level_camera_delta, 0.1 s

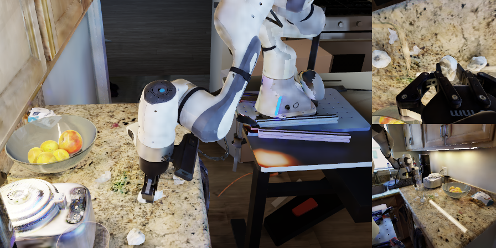R -92 691 790, -10 98 20, -17 18 -97, 36. Camera 796, 0 51 86, 100 0 0

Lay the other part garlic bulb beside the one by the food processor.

R495538496504497501464
